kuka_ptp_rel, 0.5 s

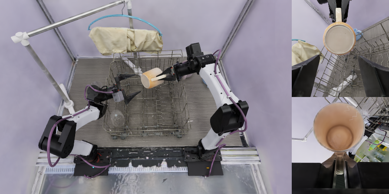R joints 12 96 96 -61 -55 76, 314 -71 324, 9 87 -49, -70 -30 -65, 14. L joints -21 80 34 67 56 26, 299 52 289, 20 -96 19, -68 -28 -68, 86. Camera -161 -8 953, 50 1 -87, -1 -100 -2

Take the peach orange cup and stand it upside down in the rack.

R: PTP_REL {A1 0.01, A2 -0.14, A3 -0.44, A4 0.33, A5 -0.16, A6 0.36}
R: GRIP(0.0)
L: PTP_REL {A1 -3.41, A2 2.67, A3 1.24, A4 2.29, A5 -4.36, A6 -1.48}
L: GRIP(86.5)
